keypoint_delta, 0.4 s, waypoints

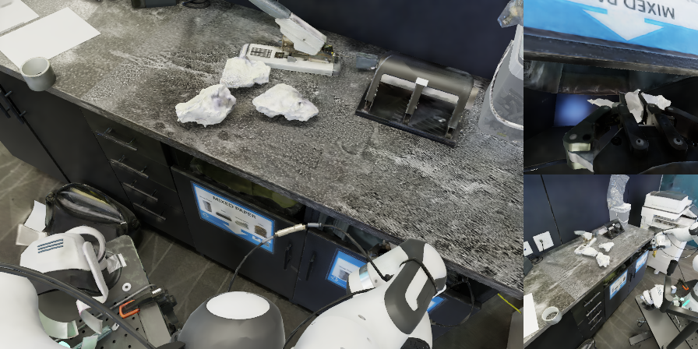R 334 896 422, 22 51 83, -97 0 25, 22. Camera 757, 0 81 58, 100 0 0

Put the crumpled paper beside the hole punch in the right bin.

R503504506543501487464500511
